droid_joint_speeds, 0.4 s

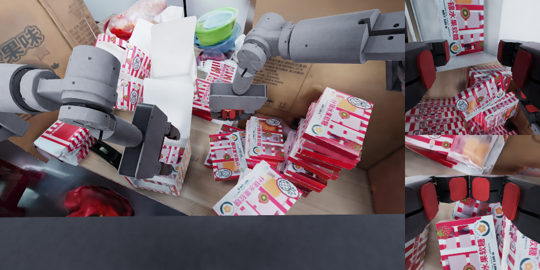R joints 0 103 138 38 -76 50 59, 694 -109 145, 40 -1 -92, -7 -100 -1, 1. L joints -4 84 0 -102 110 -86 6, 498 123 183, 41 -11 -91, 87 -26 42, 106. Torso joints 582. Base. Head 0 54. Camera 137 0 801, 58 1 -82, -1 -100 -1

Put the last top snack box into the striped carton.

[-0.01, 0.02, 0.02, -0.08, 0.01, 0.05, -0.04, 1.00, -0.03, 0.00, -0.03, 0.01, -0.04, -0.02, 0.02, 0.00, 0.000, 0.000, 0.000, 0.000, 0.00, 0.00]
